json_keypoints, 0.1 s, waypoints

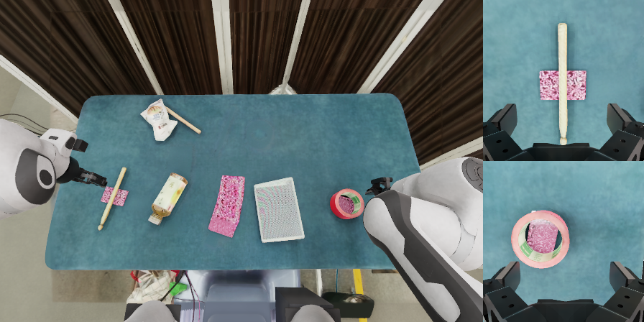R 348 -395 180, 0 0 -100, -100 -1 0, 85. L 417 447 159, 0 0 -100, -19 -98 0, 85. Camera 239 -22 846, 35 1 -94, 2 -100 0
{"right": {"points": [348.3, -394.4, 300.4, 400.6, -394.2, 180.4, 295.8, -395.3, 180.5]}, "left": {"points": [416.7, 446.9, 279.1, 407.4, 395.8, 158.9, 427.0, 498.9, 159.4]}}

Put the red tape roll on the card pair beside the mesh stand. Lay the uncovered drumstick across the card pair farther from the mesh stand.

{"done": true}
